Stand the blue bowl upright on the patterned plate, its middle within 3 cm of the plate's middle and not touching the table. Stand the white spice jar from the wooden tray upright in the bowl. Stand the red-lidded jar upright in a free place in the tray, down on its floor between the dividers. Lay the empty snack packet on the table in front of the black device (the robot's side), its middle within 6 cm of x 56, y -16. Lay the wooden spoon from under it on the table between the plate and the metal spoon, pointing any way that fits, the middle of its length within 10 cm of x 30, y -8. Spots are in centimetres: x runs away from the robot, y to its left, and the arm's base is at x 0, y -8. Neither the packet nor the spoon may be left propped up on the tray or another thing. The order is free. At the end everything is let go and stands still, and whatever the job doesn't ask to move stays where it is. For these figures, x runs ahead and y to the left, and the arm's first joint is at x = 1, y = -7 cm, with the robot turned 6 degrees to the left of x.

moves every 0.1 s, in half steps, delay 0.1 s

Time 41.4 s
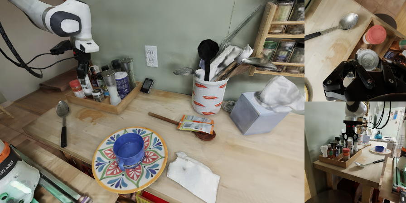C535 R407584421474597498489499599049e386456328

R506486493
R503488496
R502494499
hold
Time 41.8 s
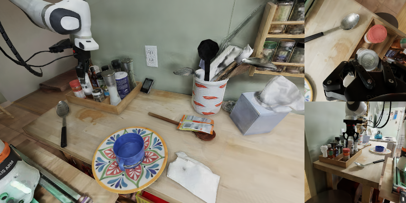C535 R408582420474597497491500600049e386456327

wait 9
R491488495
R482472491500502500490
R476446472500506500490
R471420452502508499490
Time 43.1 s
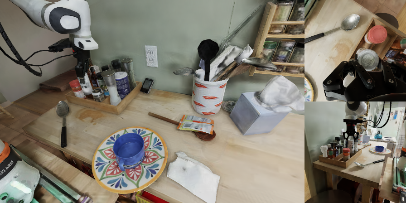C535 R407581419474596497491501600049e385455325

R484414432504510498490
R498418415504510498490
R515434405504512498490
R527450401504512498490
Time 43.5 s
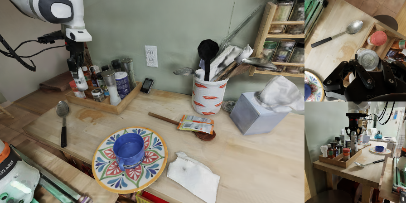C535 R406570412474597497495502600049e383454315

R537464403504512500490
R540472406504512500490
R542476410504512500490
R543480413504510500490
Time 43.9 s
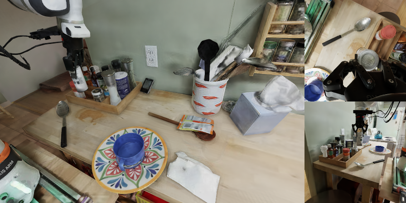C535 R413565399474597498502502600049e380454302

R544482415504508500490
R545484417504506500490
R548488418506506499490
R549490420507504501490
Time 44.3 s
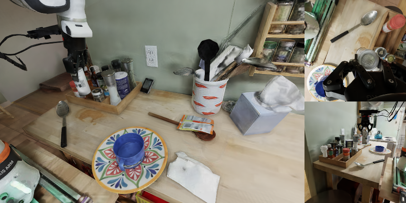C535 R422563386475597499509503600049e377455293

R549492420507504501490
R549492422507504501490
R550494423507504501490
R551496425506504499490
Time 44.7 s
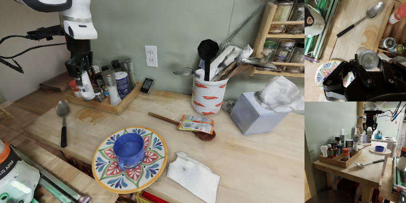C535 R430562376475597501514503599049e375456289

R552500427506504499490
R553502429504504500490
R553504429505502502490
R554504431505502502490
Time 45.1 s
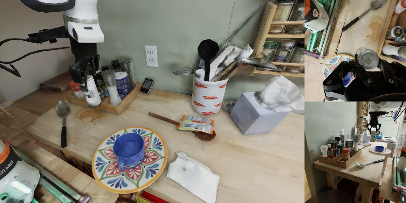C535 R440562364475597502519502598049e373457286

R557506433504502500490
R562506434
R565510436504500500490
R571514438504500500490
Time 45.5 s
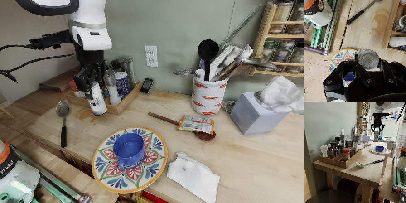C535 R449564352475597504523502597049e372457286

R574520441503500501490
R577524442502500499490
R580530445502500499490
R583536446503500496490
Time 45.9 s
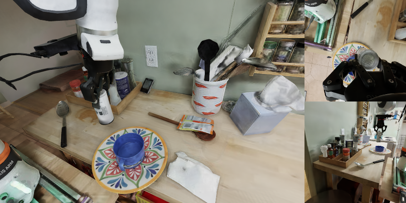C535 R456566343474596506526501596049e375456288

R584544448
R583552450503498496490
R575564458
R569574468
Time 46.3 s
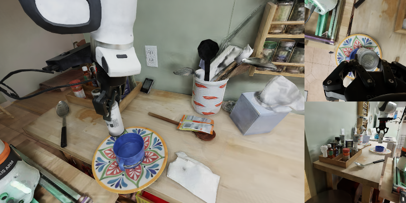C535 R467573333474596506528502596049e382455295

R550584485
R538588500
R527570510
R519564513
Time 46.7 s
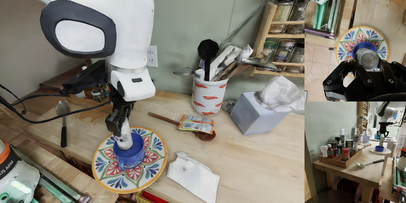C535 R471584329473596505528502596049e390455303

R516556515505496496490
R514550516506498495490
R511544515506498495490
R509540514506498495490
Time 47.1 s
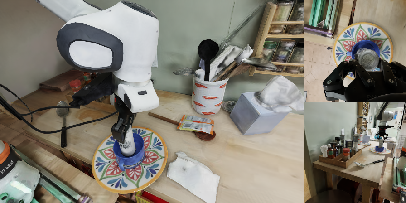C535 R472590330473596504528503596049e395455309

R508532512506498495490
R508528512506498495490
R508526512506498495490
R508520512506498495490
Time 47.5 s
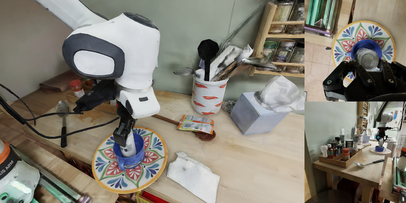C535 R472594330473596504528504596049e397456312

R508516512506498495490
R508512512508498494527
R509510514508498494527
R506508517508498494527
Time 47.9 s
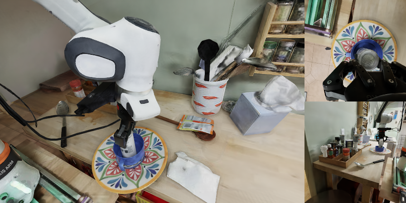C535 R472595330473596504528504596056e398456313

R501508522506498495520
R499508516505498496510
R498508514505498496500
R500506509505498496500
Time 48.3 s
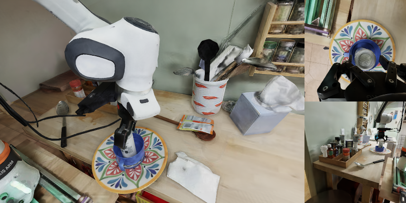C535 R472596331474596505527503596076e398456313

R500506509
R500504509
R500504509
R499504507
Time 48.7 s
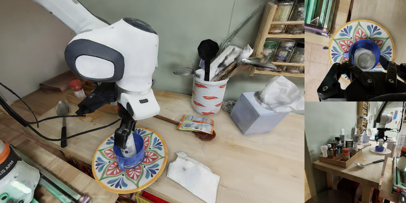C535 R472596332474597505527502596076e398456314

R498502505
hold
hold
hold
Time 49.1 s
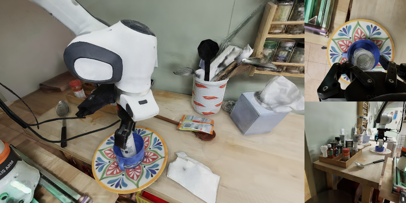C535 R472597332475597506526501597076e398456314

hold
hold
hold
hold
hold
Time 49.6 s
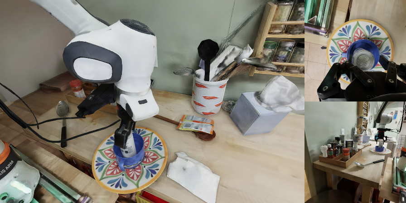C535 R472597332476597507526500597076e398456313

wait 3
R504488498
R507478497
R513452494
R518428492
R532420489502502504500
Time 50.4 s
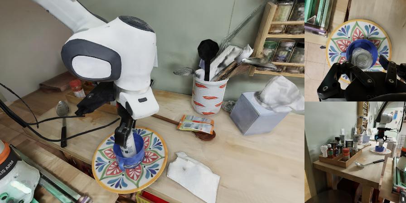C535 R473594333476597508526498597076e397455311

R544420486504506505500
R563448488511508504500
R577476495513508505500
R586504504520506504500
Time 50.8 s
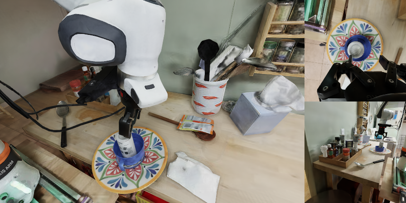C535 R479584334478596515528492596076e395455309

R591524506518506505500
R596538506519504502460
R599544509521504501460
R600546511523504498460
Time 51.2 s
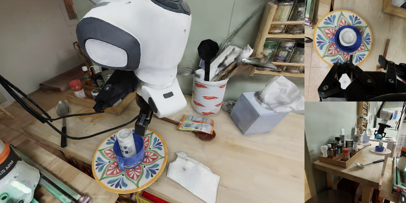C535 R491584336481593531533477591068e403457316

R599546513527504496465
R598546516530504493476
R596544517532504489486
R596544517536502488500
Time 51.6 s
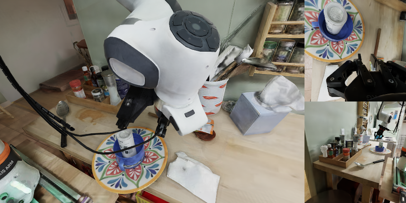C535 R504588339488588546536460585030e414463325

R594546518537502485500
R594546516537502485500
R586546515533500487500
R570542513526498490500
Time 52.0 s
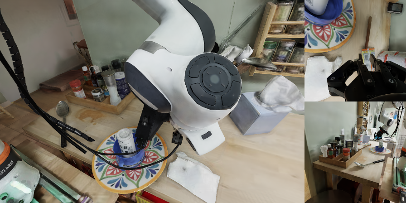C535 R517592340500578562534442574028e424469327

R559540512523498492500
R549536515519498493500
R542532514517496494500
R535530513514496498500
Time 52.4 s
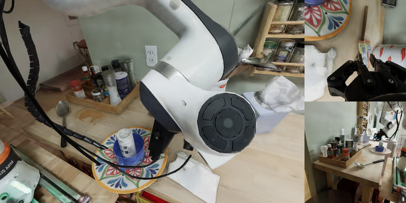C535 R526595341506571570530432567028e432475326

R529528511513496499500
R522526510511496499500
R518528511511496499500
R517528512512496501500
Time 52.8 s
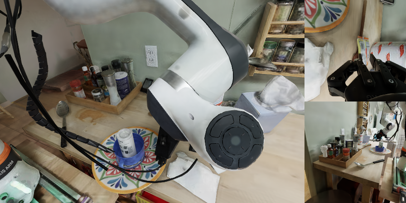C535 R530596341508568573528428564028e435478326

R518530511512496501500
R516530510510496502500
R511528510508496503500
R507526510506496504500
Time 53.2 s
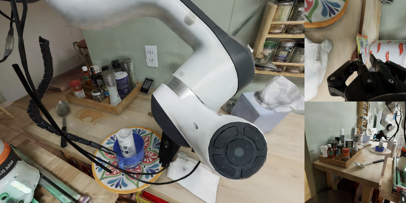C535 R532597341510566575527426562028e437480325

R502522510506496504500
R501520511506496504500
R501520506
R502516504
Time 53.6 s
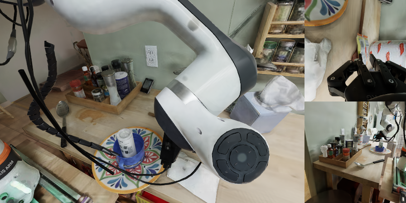C535 R532598342508564576527425560028e438481325

R503508501
hold
R501496502
R498494501
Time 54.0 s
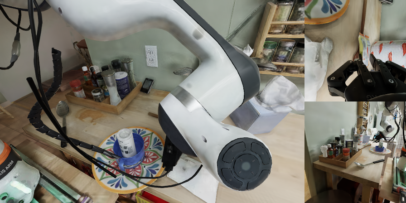C535 R533601343507563577527424560028e440483325

R498496501
R496496500
R496496500
R496496500
R496496500
R496496500
R496496500
R498504514
R499514527
R501524539
R503536545
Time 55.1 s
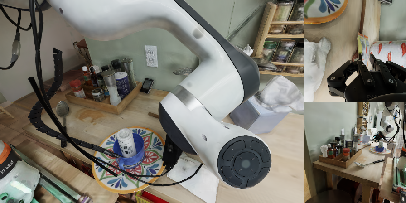C535 R533600344507563578526424559028e440484325

R505542540
R507546530494502501500
R508544521493502499500
R510538513493502499500
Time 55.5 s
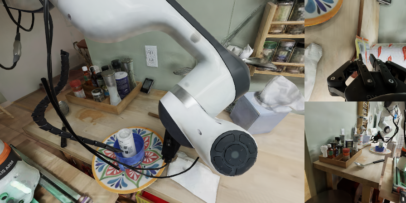C535 R532603351506561579527423558028e441485327

R512532507493502499500
R512528503493502499500
R513524500495502498500
R513522499495502498500
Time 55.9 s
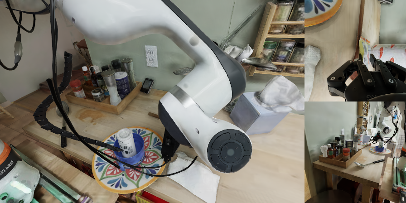C535 R532604352506562578527423558028e441485327

R513522499495502498472
R513524499495502498472
R511522499495500498475
R508516503495500498486
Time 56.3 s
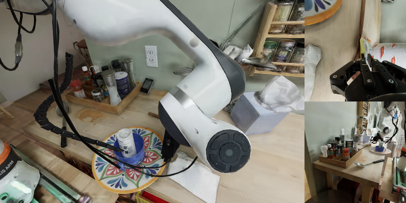C535 R533606352507563578527424559009e441486328

R505510502497498499495
R504504500
hold
R500500496
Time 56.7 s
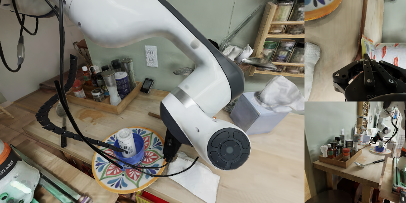C535 R534607353507564577527425560000e442487329

R498492496
R498486496
R498472496
R496458495
R494446496
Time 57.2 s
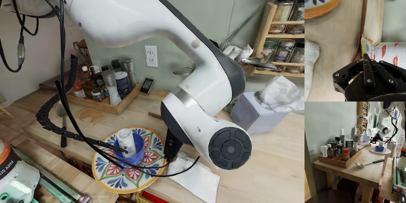C535 R534607353508564577526424560000e442487329

R490436498
R487444500
R481456502
R477470502499500507500
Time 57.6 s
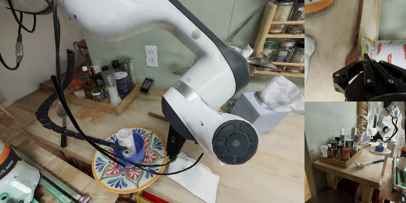C535 R537602352509563577524424560000e441485328

R474478501500500509500
R473480499500500509500
R476480500501500506500
R483482501
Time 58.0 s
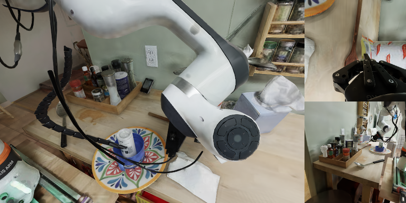C535 R535601352508564576526425561000e440484328

R487486501
R494494501
hold
hold
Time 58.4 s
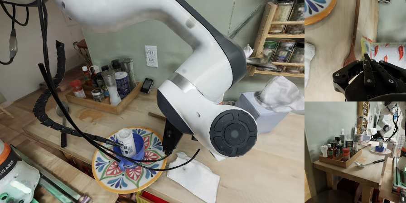C535 R533598352508564577527425560000e438482328

R503504501
R503504501
R504504500
R504504500
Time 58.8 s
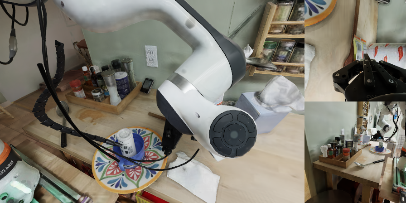C535 R533598352507564577527425560000e438482327

R504504500
R504504500
R504504500
R504504500
R501492493498504496528
R500480485497508493528
R495474469494518487525
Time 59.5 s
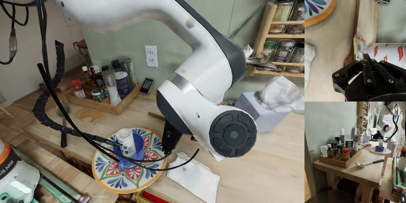C535 R533598352507564577527425560008e437481327

R490472460492526482515
R487472467493526481505
R483486482494526483500
R481498493495524485500
